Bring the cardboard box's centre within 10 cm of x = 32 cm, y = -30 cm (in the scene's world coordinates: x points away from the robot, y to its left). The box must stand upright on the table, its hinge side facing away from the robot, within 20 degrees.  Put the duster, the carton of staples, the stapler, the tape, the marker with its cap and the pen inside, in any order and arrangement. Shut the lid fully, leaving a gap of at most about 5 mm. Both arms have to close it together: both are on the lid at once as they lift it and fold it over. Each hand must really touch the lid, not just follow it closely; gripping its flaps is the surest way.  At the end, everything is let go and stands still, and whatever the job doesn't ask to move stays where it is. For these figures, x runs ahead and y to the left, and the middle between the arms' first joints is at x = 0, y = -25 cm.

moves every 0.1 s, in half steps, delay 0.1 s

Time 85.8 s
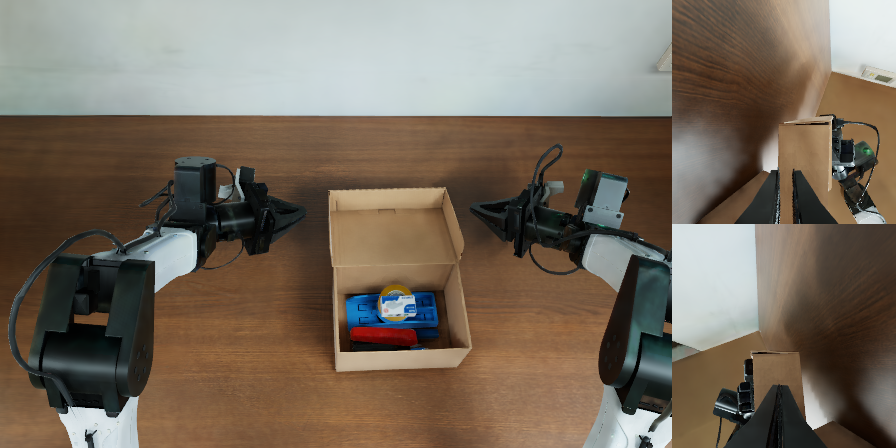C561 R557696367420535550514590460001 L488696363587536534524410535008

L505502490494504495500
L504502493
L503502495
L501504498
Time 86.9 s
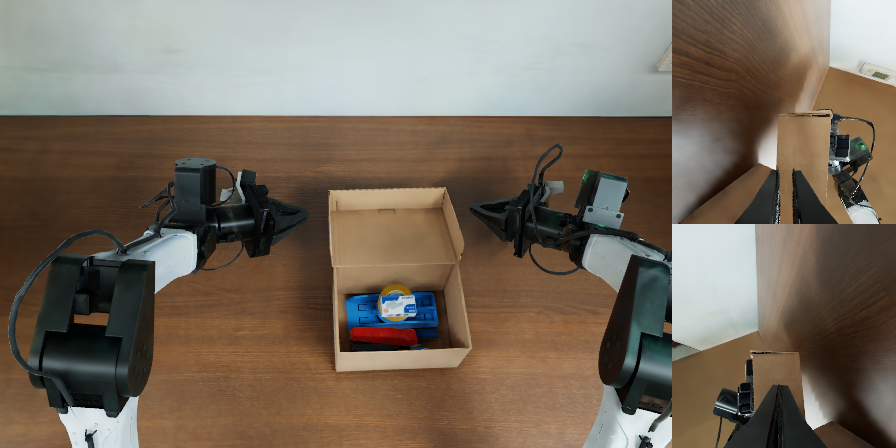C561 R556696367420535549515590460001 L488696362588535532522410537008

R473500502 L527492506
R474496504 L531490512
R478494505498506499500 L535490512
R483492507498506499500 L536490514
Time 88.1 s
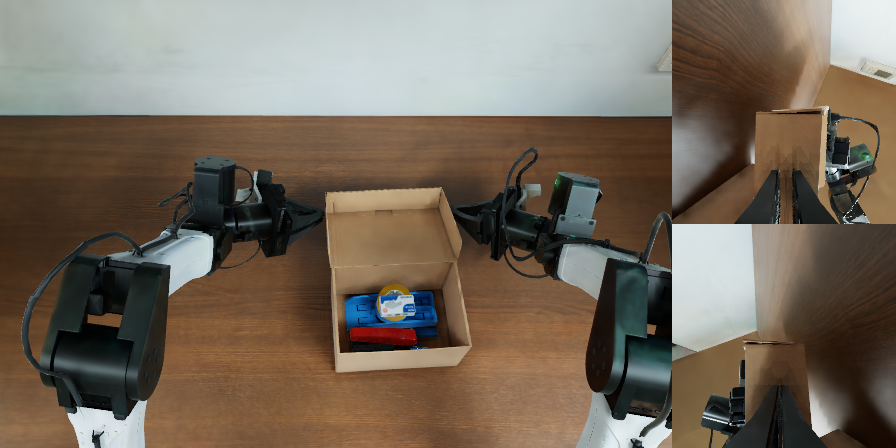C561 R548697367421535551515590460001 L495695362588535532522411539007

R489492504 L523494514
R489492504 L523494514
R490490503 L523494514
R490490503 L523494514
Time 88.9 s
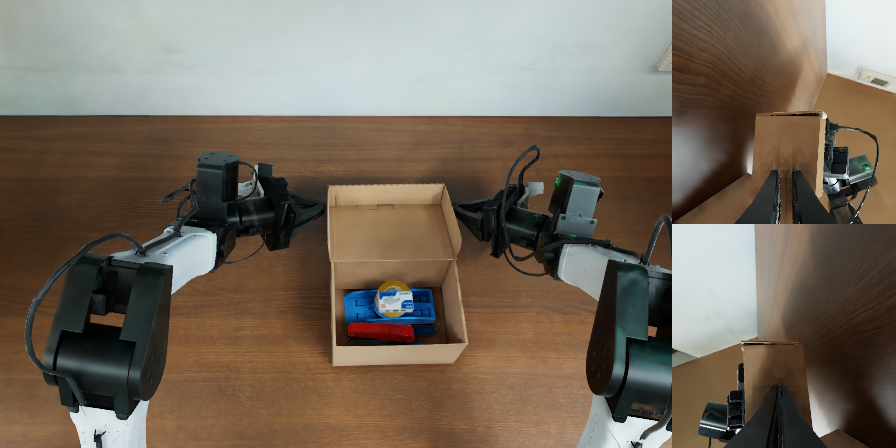C561 R548696368423536553515590460001 L495694365586536535522410537007

R486498494499494504500 L514504491499506498500
R486496494499494504500 L514504490499506498500
R484496495499494504500 L513504488498506499500
R484496495501494504500 L513504488498506499500
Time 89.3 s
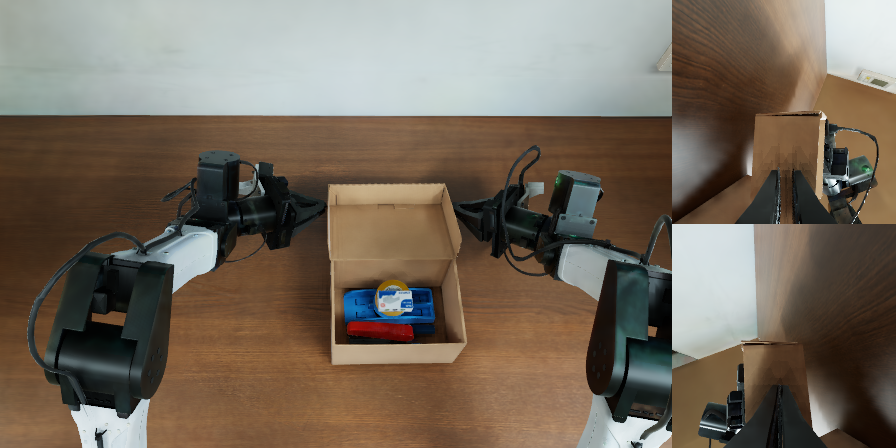C561 R548696368423536553515590459001 L495694365586536535522410537007

R484466496508490498500 L514472490507510502500
R485436498517486493500 L512442492516514504500
R485410500538476480500 L512416492540522513500
R483388505560466471500 L511394488562530519500
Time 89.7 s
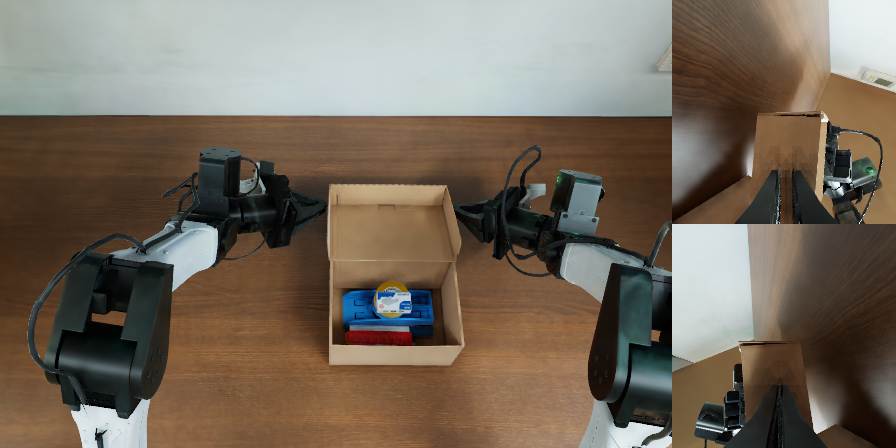C561 R549694367425540552519589458001 L496693365586538533526410536007

R484382501575460465500 L511384482578534522500
R484388495583458462500 L511388476585536524500
R483396484582456460500 L511398467585538526500
R483404478580456461500 L511404461585538526500
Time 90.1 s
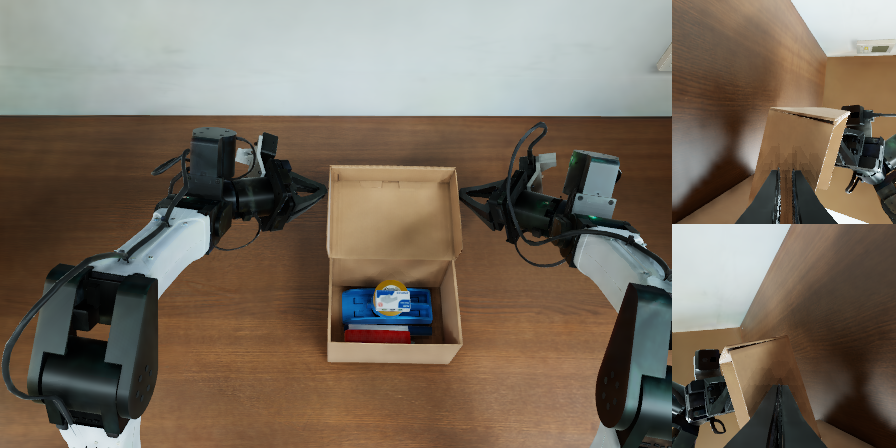C561 R549681365425540553542590491001 L495680364586538534540408500007

R485408471582456460500 L513408454588538527500
R488412466582456460500 L513412448588538527500
R488422455578456460500 L516422435586540528500
R490436447576456460500 L516436424582542527500
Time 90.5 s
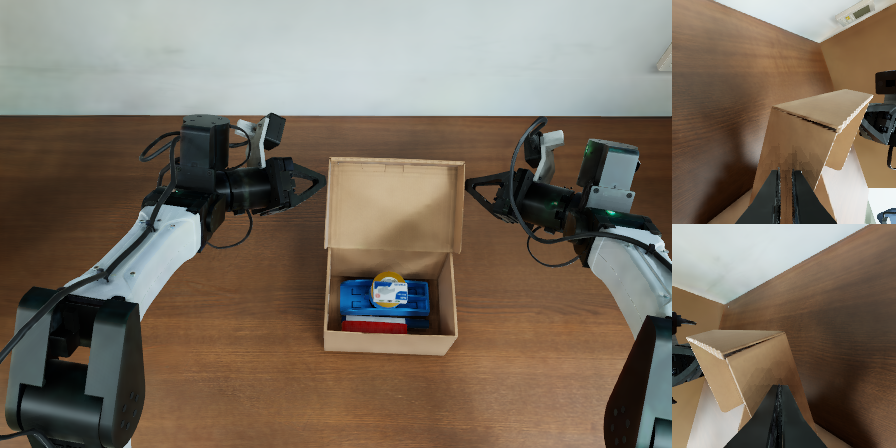C561 R548670362425539554558577525001 L495670361586537536550421464007

R492450440574456461500 L516448416580542528500
R493458435574456461500 L515456412580542528500
R494466433574456463500 L516464407580542528500
R493472431572458463500 L515470405578542528500
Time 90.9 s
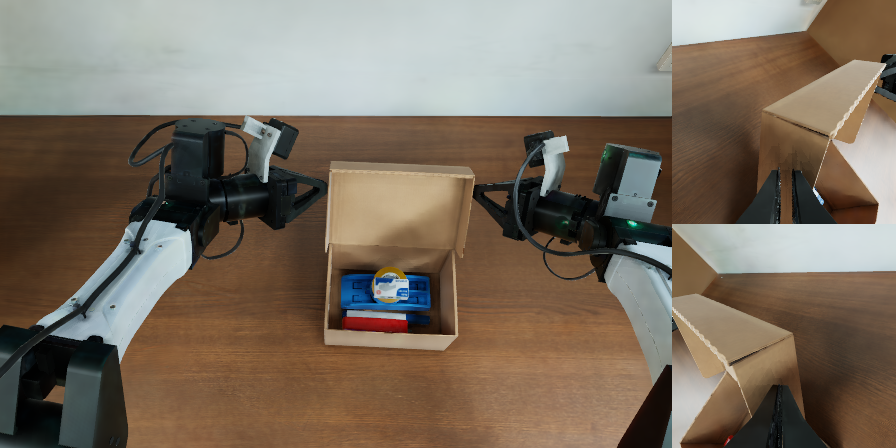C561 R548663352425538554566544561001 L496662352585537536551454427007

R495482428572458463500 L514480404578540528500
R494486426570458462500 L514488404578542528500
R494494425570456462500 L514498402577542527500
R492498425572456463500 L514502404577542527500
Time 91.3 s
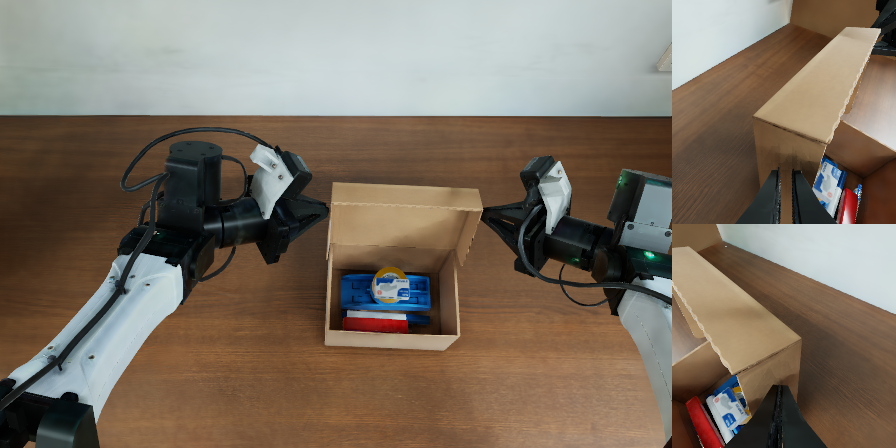C561 R549661341426539555561506579001 L496660341585538537542492410007

R492506425572456463500 L514512404577542527500
R491510423570456464500 L514518404578542528500
R489518424570456464500 L512528404578542528500
R488524426571454466500 L511536407576542529500
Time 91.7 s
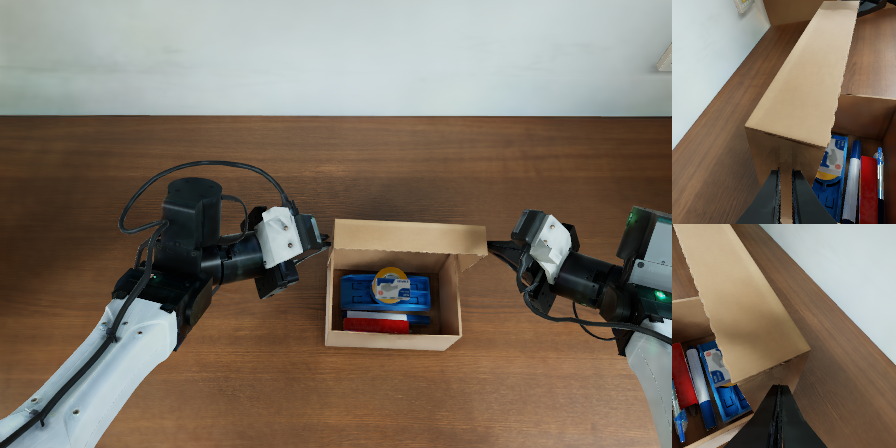C561 R550665329427540555544465583001 L497663330585537537526533409007

R487532431571454466500 L510544411575542527500
R488536433572454468500 L511552413575540527500
R486540435552464480500 L510556415561536523500
R488542439534472494500 L508560418550532520500
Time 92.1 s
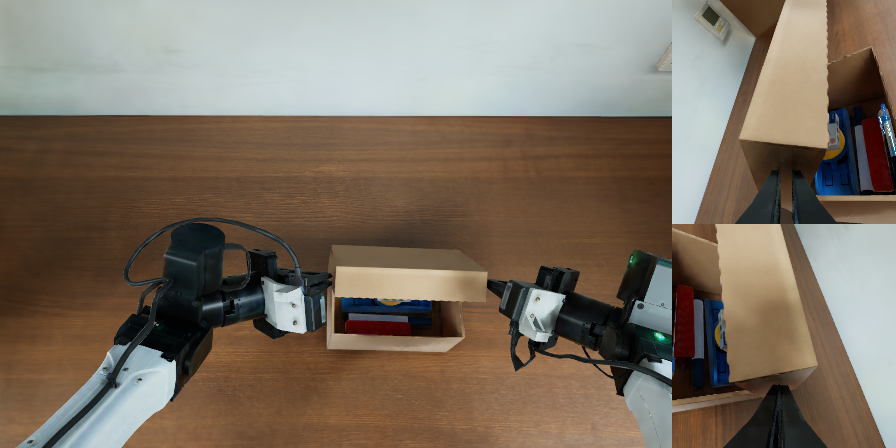C561 R550673320426540554518434573001 L498670320585537538505566425007

R487544445514482506500 L507562427540528515500
R487550450503488516500 L507564433536526514500
R487554456496494520500 L506568438526522509500
R486558460492496523500 L505572442516518505500
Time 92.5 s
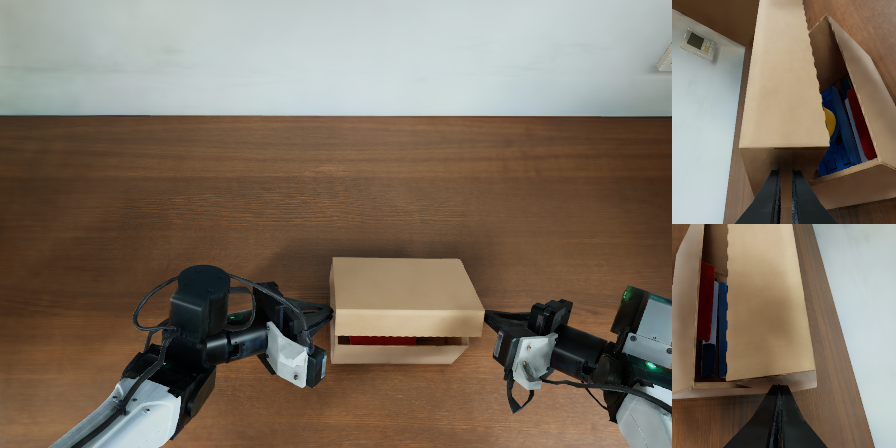C561 R551681314426540554513430570001 L498678314585536538494579439007

R486566467488496522500 L506584450503516503500
R485572471486496523500 L504594453495514504500
R485572479492494521500 L505596461490512503500
R485570486493492519500 L504594465490512501500
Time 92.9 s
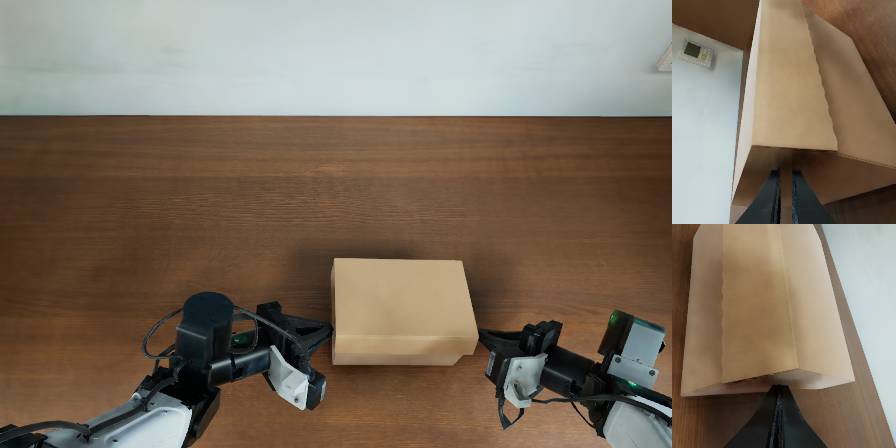C561 R551692312426539554514430570001 L498689312585534540491584446007

R485546484491494519500 L504566465490512501500
R483522480491494519500 L503540461489512499500
R483510478491494517500 L503520461491512499500
R485510477489494518500 L502520460489512499500
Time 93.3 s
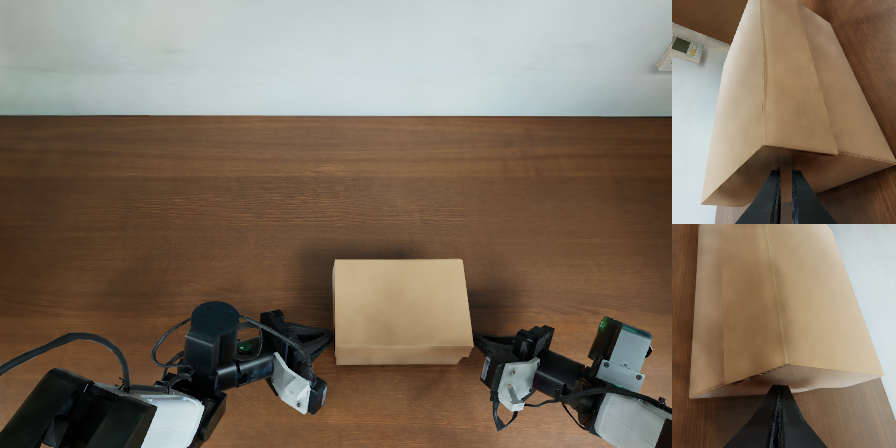C561 R551699312425538554514429569001 L498697312585535540491584446007

R485508477491494517500 L502520460490512501500
R485508479491494517500 L502520460489512499500
R485508479491496517500 L503520461489512499500
R485508479491496517500 L502520460489512499500
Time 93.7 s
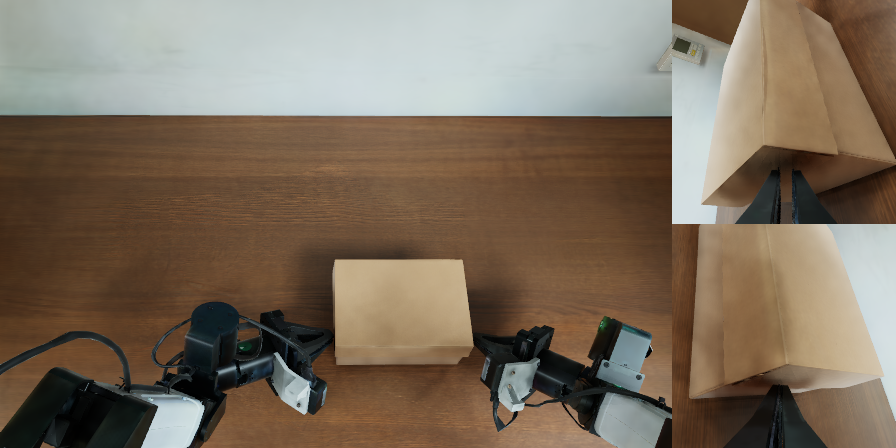C561 R551699312425538554514429569001 L498697312585535540491584446007

R485508477491494517500 L502520460490512501500
R504512480487504519500 L483522459487506500500
R524512482487512521500 L464524459487502498500
R545508484482524524500 L442520459480494496500
R564500491482532522500 L424506471479484494500
R579488499478542523500 L408484486478470490500
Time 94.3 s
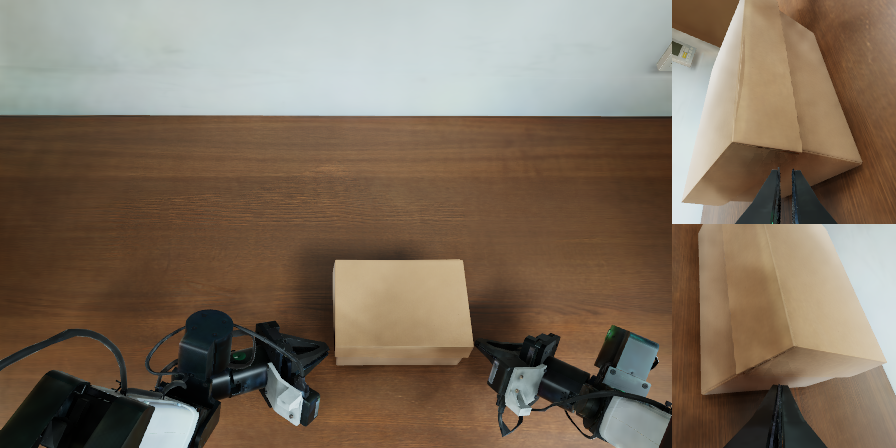C561 R555699310426535558525435571001 L494698308585536538492580441007

R589474504477548526500 L404476486473464485500
R566478505481536520540 L429486486476474489540
R541488504488522516540 L458500486483484491540
R527494506493512511540 L476514484486492496540
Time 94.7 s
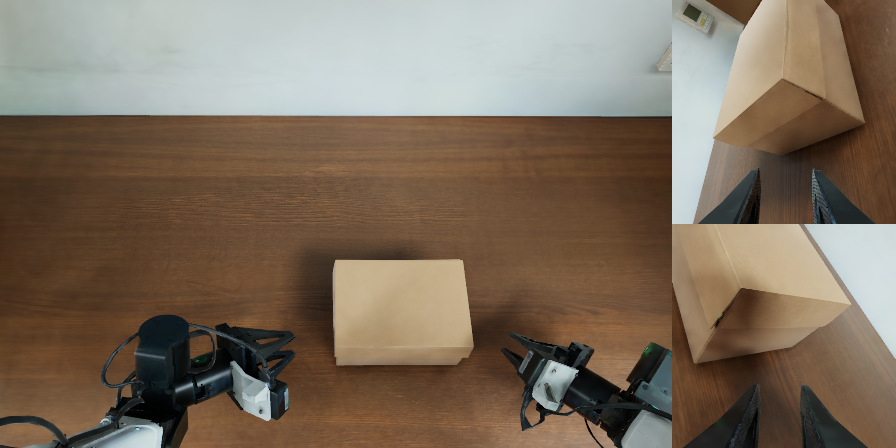C561 R563697310434535567542444571041 L485693308582534545504576435046

R525496507496510507540 L478516484489492497540
R523496508497508505540 L477516486489492499540
R523496508497508505526 L477518486489492499521
R519496507499506504511 L484512490494494500507
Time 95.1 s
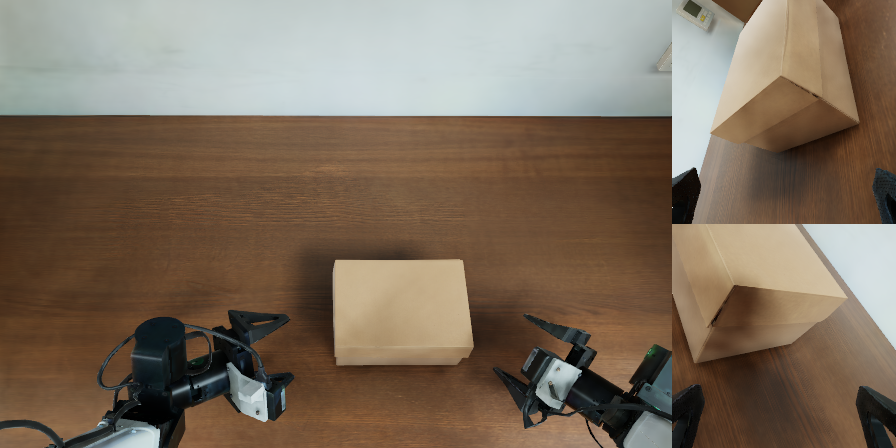C561 R564696310435535568545445571091 L484694307582535545506574433094

R512498505 L491508492
R504500501 L495502497
hold
hold
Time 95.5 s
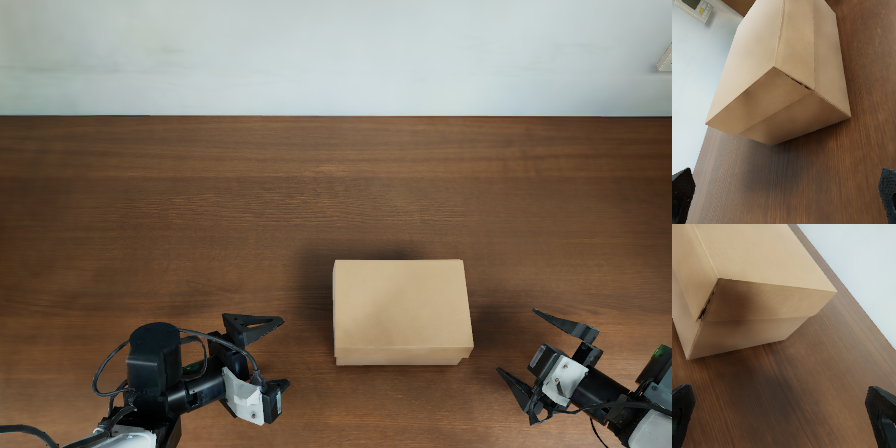C561 R566696311436534569547446570097 L482695306581536546507573432098

hold
hold
hold
hold
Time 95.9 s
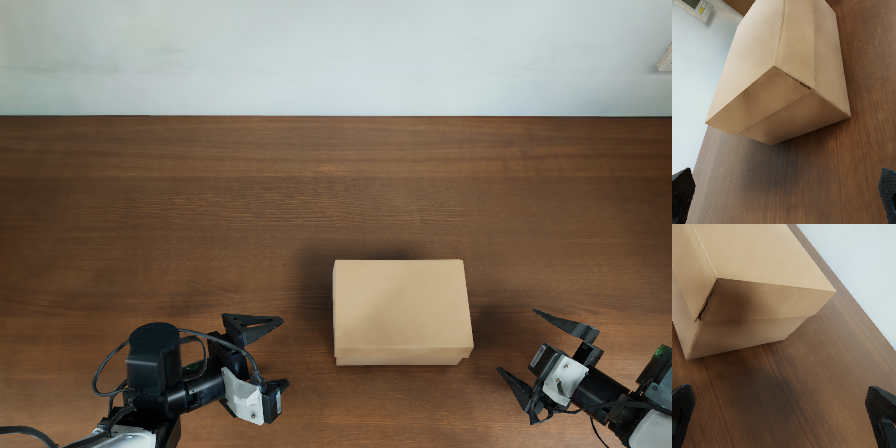C561 R566696311436534569547446570097 L482695306581536546507572431098

hold
hold
hold
hold
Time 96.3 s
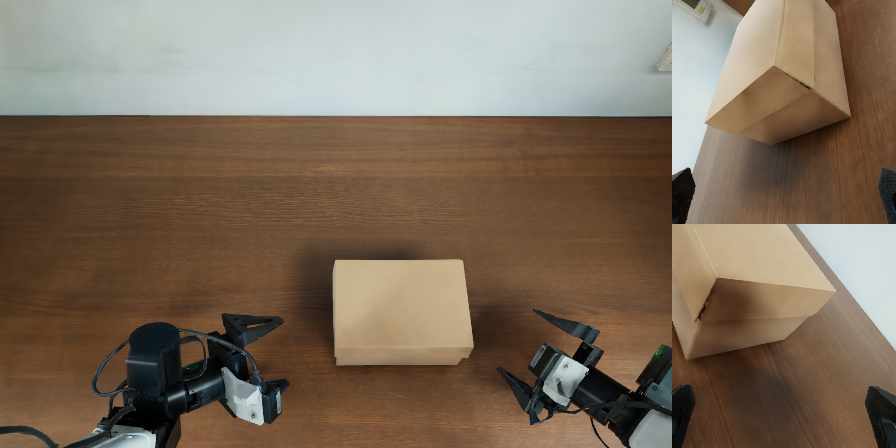C561 R566696311436534569547446570097 L482695306581536546507572431098

hold
hold
hold
hold
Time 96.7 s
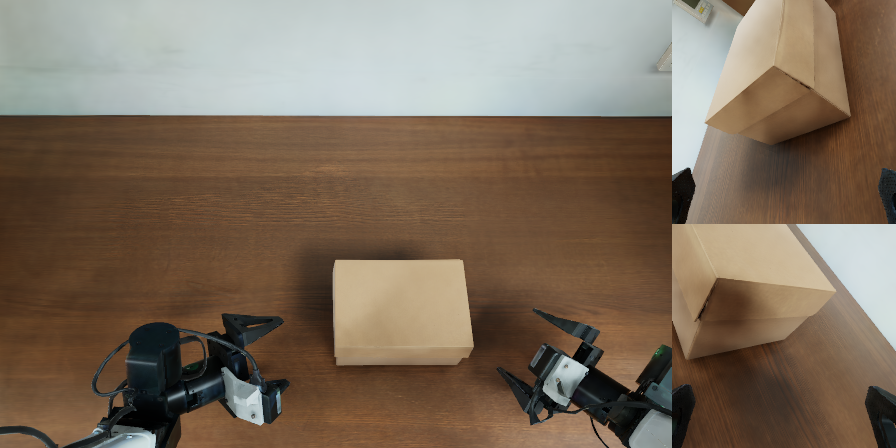C561 R566696311436534569547446570097 L482695306581536546507572431098

done
